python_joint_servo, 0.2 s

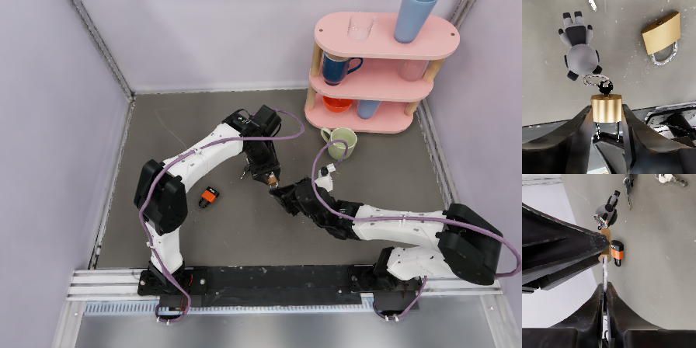R joints 60 72 32 10 24 96, 223 -1 152, 75 47 -47, -33 -35 -88, 4. L joints -40 108 95 -61 7 -53, 270 10 146, 10 -27 -96, 18 -94 28, 29. Camera -171 15 975, 48 3 -88, -1 -100 -4
right.servo_j([1.039, 1.252, 0.557, 0.170, 0.421, 1.670])
right.gripper.move(0.004)
left.servo_j([-0.705, 1.891, 1.650, -1.067, 0.130, -0.925])
left.gripper.move(0.029)

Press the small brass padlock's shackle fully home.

right.servo_j([1.019, 1.268, 0.555, 0.189, 0.418, 1.690])
right.gripper.move(0.000)
left.servo_j([-0.707, 1.888, 1.647, -1.069, 0.158, -0.915])
left.gripper.move(0.000)
